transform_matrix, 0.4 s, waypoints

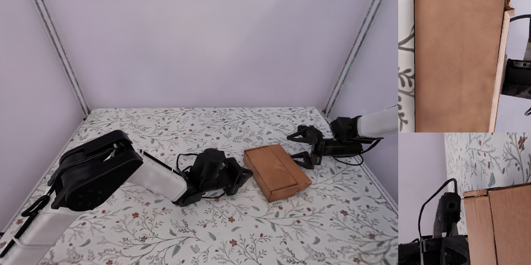R 414 -278 83, 14 97 -20, -3 -20 -98, 95. L 344 -137 45, 44 -85 -29, 15 -25 96, 0. Camera -91 8 578, 77 2 -64, 2 -100 -2
right matrix: 0.990 -0.026 0.135 0.414 -0.138 -0.198 0.970 -0.278 0.001 -0.980 -0.200 0.083; gripper: 0.095
left matrix: 0.884 0.154 0.442 0.344 0.468 -0.249 -0.848 -0.137 -0.020 0.956 -0.292 0.045; gripper: 0.000

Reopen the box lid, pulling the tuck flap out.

right matrix: 0.991 -0.026 0.134 0.414 -0.136 -0.200 0.970 -0.278 0.001 -0.979 -0.202 0.083
left matrix: 0.880 0.144 0.453 0.347 0.475 -0.251 -0.843 -0.135 -0.008 0.957 -0.289 0.047
